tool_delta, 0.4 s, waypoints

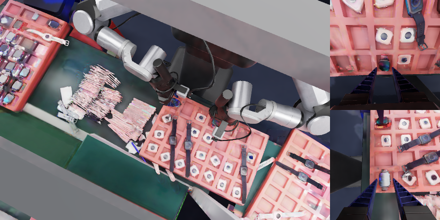R 46 1009 259, 42 87 -27, -44 -7 -90, 47. L 239 1011 170, -7 99 -11, -90 -2 43, 46. Camera 1086, 0 98 21, 100 0 0

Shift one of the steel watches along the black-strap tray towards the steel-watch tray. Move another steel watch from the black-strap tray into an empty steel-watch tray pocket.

R493499513500500500501 L499499514500500500501
